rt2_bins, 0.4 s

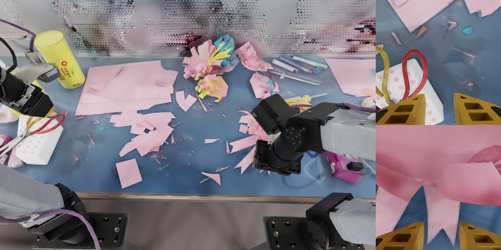R 164 -192 23, 16 -1 -99, -22 -98 -2, 27. L 254 391 147, 24 -12 -96, -44 -90 0, 22. Camera -85 11 546, 59 2 -81, 2 -100 -1

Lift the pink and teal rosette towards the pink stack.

0 128 128 128 128 128 128 153 128 128 128 128 128 128 194
